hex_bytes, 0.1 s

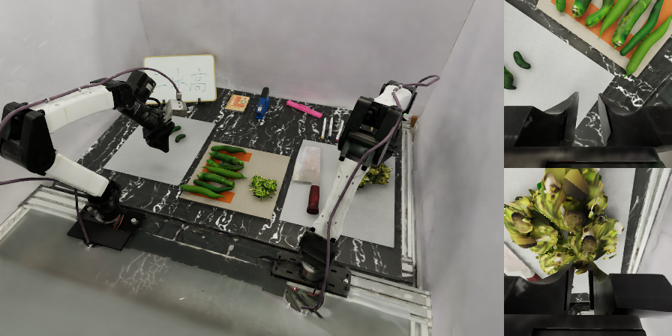R 381 744 737, 6 99 13, 91 0 -42, 22. L -276 699 773, 55 82 17, 30 0 -96, 28. Camera 829, -1 72 69, 100 1 0

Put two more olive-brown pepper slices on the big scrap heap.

7FF7FC806800800800CB1800800800800800800AF2
